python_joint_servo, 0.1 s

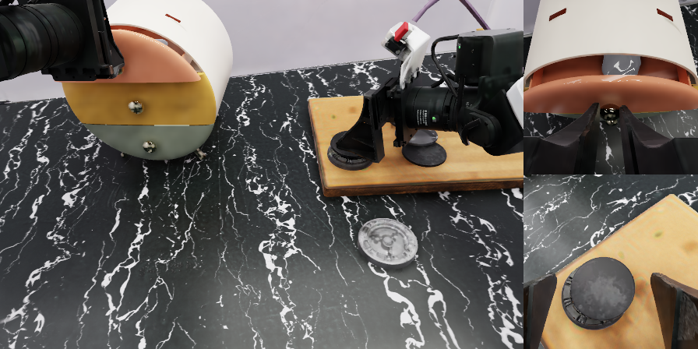R joints 3 106 41 44 -41 -12, 426 -176 76, 66 69 -27, 72 -70 -2, 88. L joints -20 83 58 8 -7 -2, 428 170 229, 94 -20 -28, -21 -98 0, 20. Camera -49 4 433, 73 -3 -68, -10 -99 -6
right.servo_j([0.044, 1.855, 0.716, 0.772, -0.722, -0.208])
right.gripper.move(0.088)
left.servo_j([-0.348, 1.444, 1.005, 0.135, -0.130, -0.035])
left.gripper.move(0.020)

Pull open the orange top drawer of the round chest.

right.gripper.move(0.089)
left.servo_j([-0.383, 1.211, 0.829, 0.081, -0.176, -0.048])
left.gripper.move(0.007)
